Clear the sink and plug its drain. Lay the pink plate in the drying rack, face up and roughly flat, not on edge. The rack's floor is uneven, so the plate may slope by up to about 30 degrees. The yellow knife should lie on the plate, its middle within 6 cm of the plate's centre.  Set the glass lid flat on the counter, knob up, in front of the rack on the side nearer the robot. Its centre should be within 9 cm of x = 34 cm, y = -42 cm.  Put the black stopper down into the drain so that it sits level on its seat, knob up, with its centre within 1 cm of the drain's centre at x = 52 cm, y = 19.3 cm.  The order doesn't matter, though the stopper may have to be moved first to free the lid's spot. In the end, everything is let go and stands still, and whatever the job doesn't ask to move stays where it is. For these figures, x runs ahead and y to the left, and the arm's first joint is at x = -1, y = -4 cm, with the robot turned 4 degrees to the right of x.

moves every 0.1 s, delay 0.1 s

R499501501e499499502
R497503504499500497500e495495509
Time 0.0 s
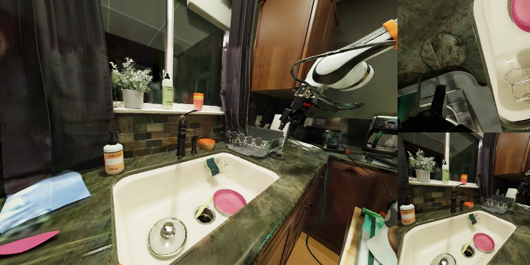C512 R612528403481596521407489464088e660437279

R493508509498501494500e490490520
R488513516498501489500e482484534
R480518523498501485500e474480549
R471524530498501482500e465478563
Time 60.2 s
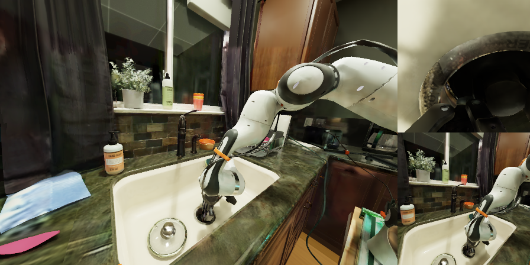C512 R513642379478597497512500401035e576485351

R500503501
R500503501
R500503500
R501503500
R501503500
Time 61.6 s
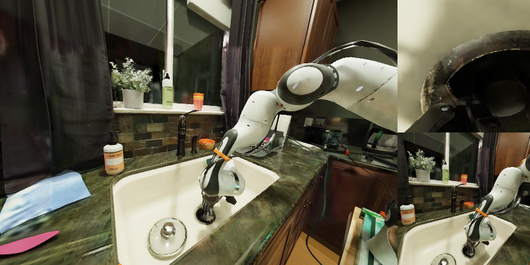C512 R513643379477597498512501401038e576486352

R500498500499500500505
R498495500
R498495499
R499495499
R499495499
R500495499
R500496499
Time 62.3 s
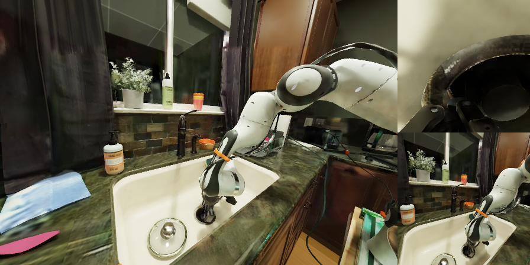C512 R513643380477597498512500401046e576486352

R501496498
R501479498
R501462498
R496450492499505500500
R493444485499511499500
R489453476499519497500
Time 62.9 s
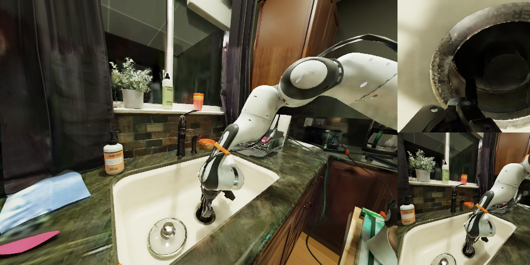C512 R510635380475597497511500401046e577481350

R484463469499524496500
R480473465499527496500
R478478465499528496500
R478480468499529497500
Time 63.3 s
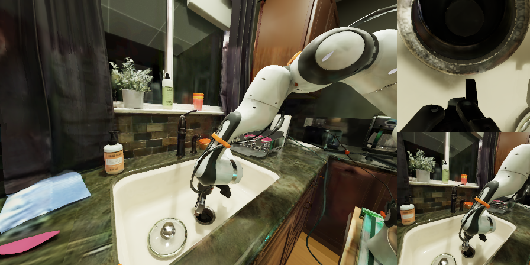C512 R503624372477597500490497401046e574473337

R476480472499530497500
R473479474499530498500
R470478475499530499500
R468478475499530499500
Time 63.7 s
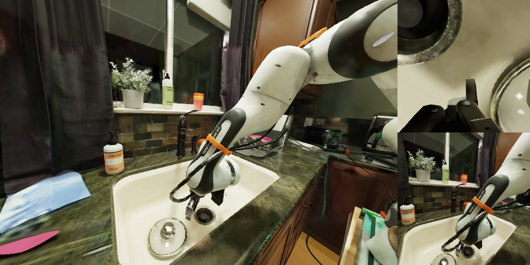C512 R496619362481598504464496407046e570471320

R468479475499529499500
R475485484500522500500
R477489487500519500508
R479493490501518499508
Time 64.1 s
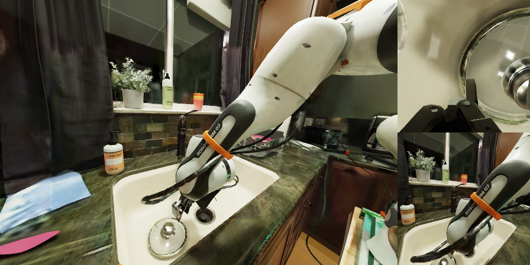C512 R488613354483598505442494419047e570470307

R480494491501517499506
R480494492502514499500
R482495491502512500521
R484496493502510500521
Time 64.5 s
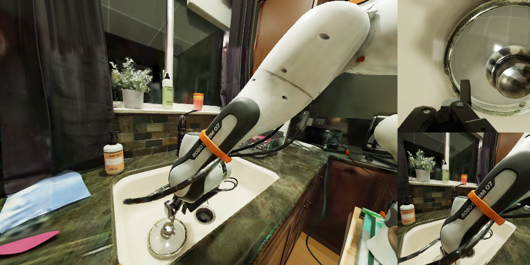C512 R484611351485599506430494429055e569471302

R485496494502509500518
R486496495502508500509
R486496495502508500500
R486496495502507500500
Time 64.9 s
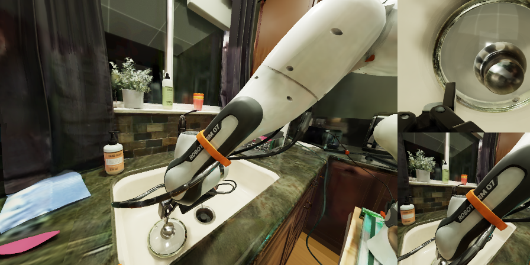C512 R482609349486599507425494435075e569472299

R487496495502507500500
R489497496502505500500
R490498498502503500500
R492499499502502500500
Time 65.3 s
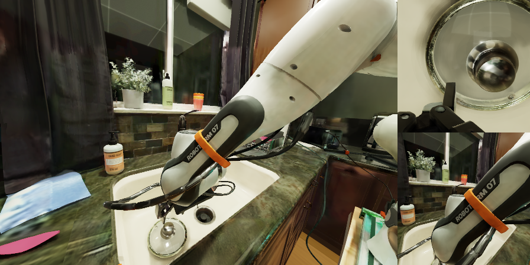C512 R480609347486599507421494438075e569473297

R493499500502502500500
R493499499502502500500
R493499499
R493499498
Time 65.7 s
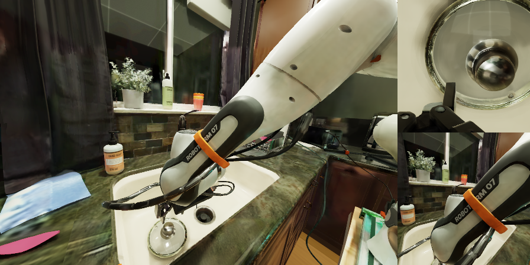C512 R480608348486599508421494439075e569473297

R495500499
R498501500
hold
hold
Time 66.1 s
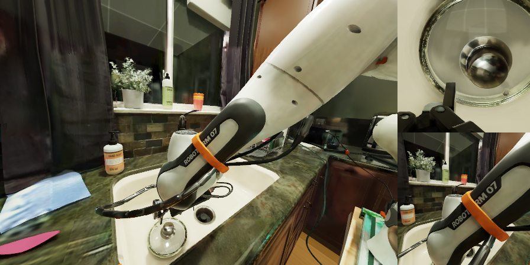C512 R478608347486599509420495440075e568475295

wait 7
R499504500
R498509501
R498514503
R496519504
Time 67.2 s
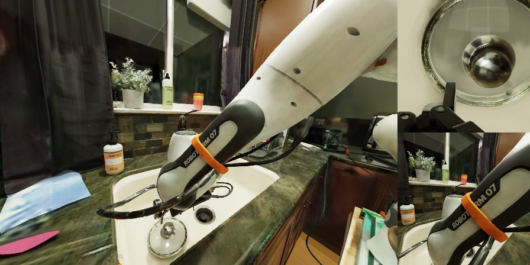C512 R478609348487599510420495440075e568475295

R495522505
R493523505500500501500
R492523504
R492523504
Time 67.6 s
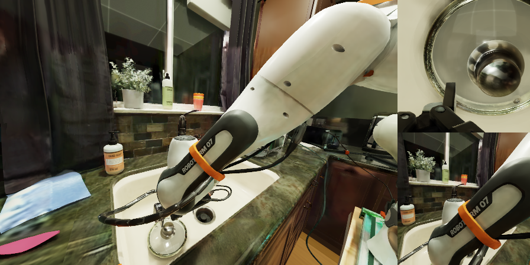C512 R479614349488599510420496440075e567479296

R492517503
R491516503
R491514503
R491514502
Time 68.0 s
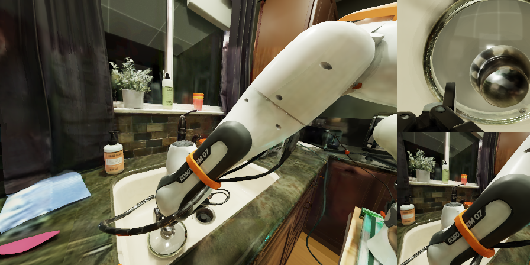C512 R478618349489599510420497440075e565482297

R492515502
R492515502
R492515503
R492513503
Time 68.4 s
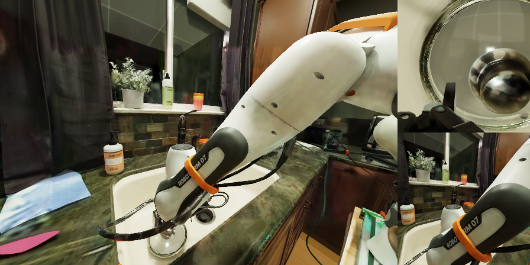C512 R478621349489599510420497440075e564484298

R493510502
R493507502
R494505501
R494504501
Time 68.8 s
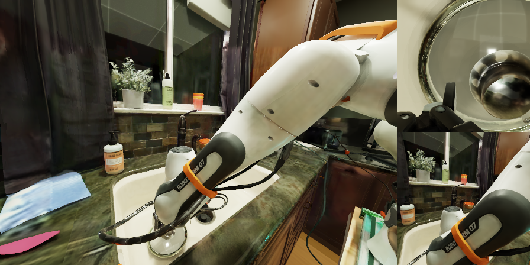C512 R478623350489599510420497440075e563486298

R494504501
R496504501
R497504501
R499502501
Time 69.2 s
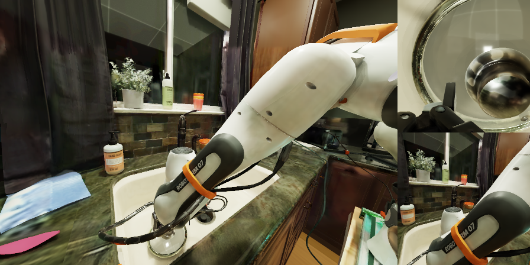C512 R476624350487599510420495441075e563487299

hold
hold
hold
hold
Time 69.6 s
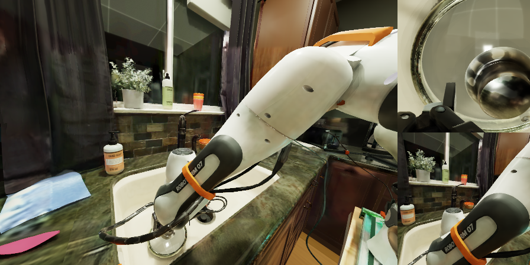C512 R476624350486599510420495440075e563487299

hold
hold
R501499499500500499460
R501499499500500499460
R501499499500500499460
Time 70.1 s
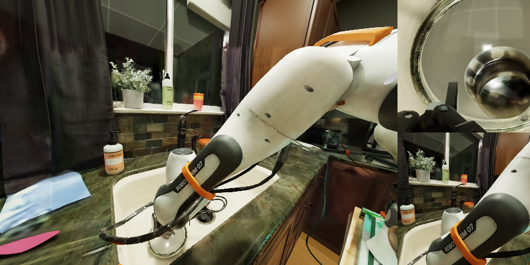C512 R476624350486599510420495440067e563487299

R501499500500500499460
R501499499500500499460
R501500500500500499460
R501500500500500499460
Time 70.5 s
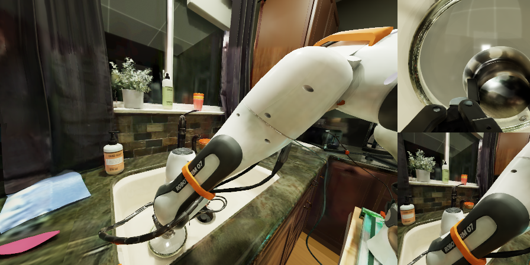C512 R476624350486599510420495440043e563487299

R501500500500500499460
hold
hold
hold
hold
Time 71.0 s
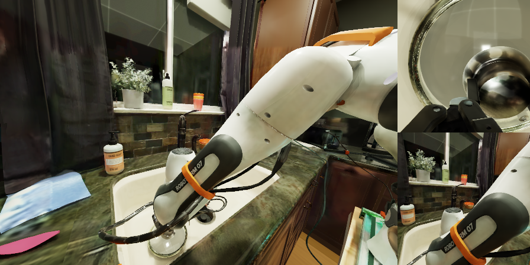C512 R476624350487599509420495440043e563487299

R502484501
R504468501
R521454505501505500490
R539444507500511501490
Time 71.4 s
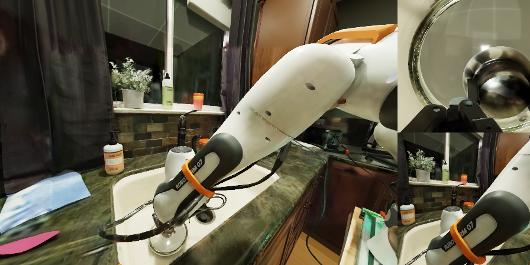C512 R476623350488599510421496439043e563487299

R558442508499515500490
R570443507498517500490
R556457501498513500490
R557458499498513501490
